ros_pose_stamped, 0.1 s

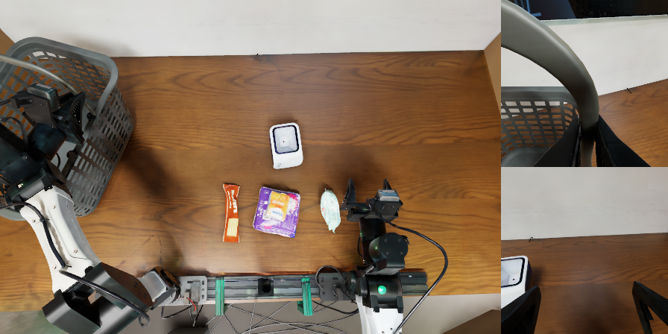R 242 -261 184, 99 -7 -10, -7 -100 2, 81. L 398 389 354, 93 -32 -18, -32 -95 -1, 13. Camera 39 30 944, 32 0 -95, -2 -100 0
right_pose: {position: {x: 0.2421, y: -0.2609, z: 0.1840}, orientation: {x: 0.740, y: -0.016, z: 0.672, w: 0.031}}
right_gripper: {position: 0.0807}
left_pose: {position: {x: 0.3983, y: 0.3886, z: 0.3537}, orientation: {x: 0.757, y: -0.130, z: 0.632, w: 0.100}}
left_gripper: {position: 0.0130}

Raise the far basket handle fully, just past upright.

right_gripper: {position: 0.0802}
left_pose: {position: {x: 0.3812, y: 0.3838, z: 0.3555}, orientation: {x: 0.726, y: -0.122, z: 0.665, w: 0.129}}
left_gripper: {position: 0.0003}
